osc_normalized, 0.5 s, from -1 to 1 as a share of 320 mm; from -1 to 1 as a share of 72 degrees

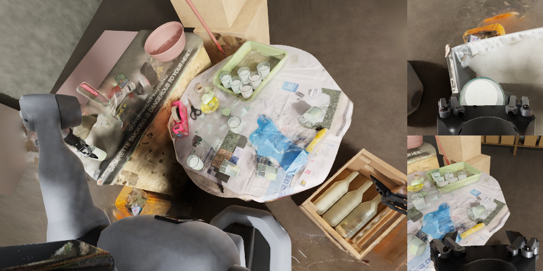R 299 -458 307, 76 29 -58, 35 -94 0, 90. L 301 685 252, -17 11 -98, 53 85 0, 70. Camera 151 -217 868, 36 40 -84, 17 -91 -37

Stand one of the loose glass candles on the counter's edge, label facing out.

[0.000, 0.000, 0.000, 0.000, 0.000, 0.000, -1.00, -0.001, -0.002, -0.032, 0.001, -0.002, -0.056, -1.00]
